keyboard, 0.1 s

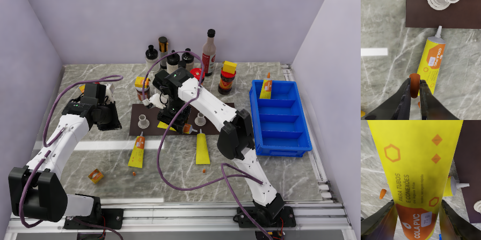R 2 839 493, -13 99 -8, 33 11 94, 41. L -232 809 481, 18 85 50, 97 -25 7, 12. Camera 957, 0 85 53, 100 0 0

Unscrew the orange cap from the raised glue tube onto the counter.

R> a4 f3 s2 q8 x41 L> x12
